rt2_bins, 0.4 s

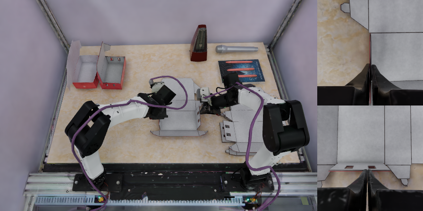R 299 -142 72, 4 79 -61, 100 0 6, 0. L 295 51 54, 50 -5 -86, -1 -100 6, 2. Camera -165 19 969, 49 3 -87, 0 -100 -4

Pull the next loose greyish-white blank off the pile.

0 128 131 128 128 127 127 255 128 128 128 128 128 128 255
